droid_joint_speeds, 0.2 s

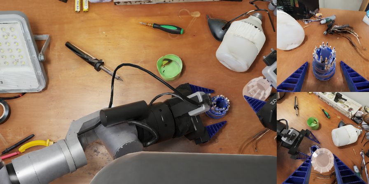R joints 4 -53 -5 -143 -62 74 -96, 311 -195 183, 46 46 -76, 71 -70 0, 48. L joints -27 24 -60 -86 58 12 125, 306 -144 23, 31 -86 -41, -94 -34 0, 80. Camera 138 4 880, 23 5 -97, 2 -100 -5

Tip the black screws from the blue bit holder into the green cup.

[0.00, 0.00, 0.00, 0.00, 0.00, 0.00, 0.00, 0.96, -0.01, 0.00, 0.00, 0.01, 0.00, 0.01, 0.01, 0.21]
